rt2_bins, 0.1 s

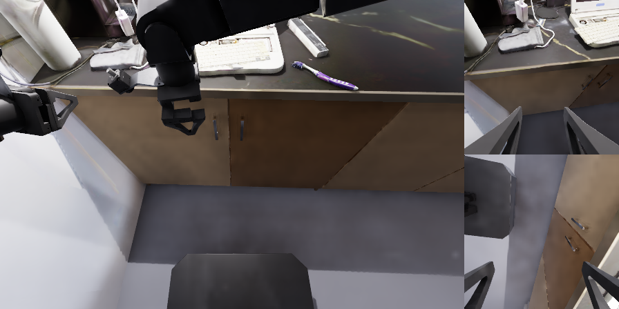R 503 114 97, 5 0 -100, 99 16 5, 99. L 507 353 124, 83 -15 -54, -18 -98 1, 47. Base. Camera 218 26 407, 50 0 -86, -1 -100 -1

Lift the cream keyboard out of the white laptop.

0 128 128 128 128 128 128 3 128 128 128 128 128 128 133 132 127 128
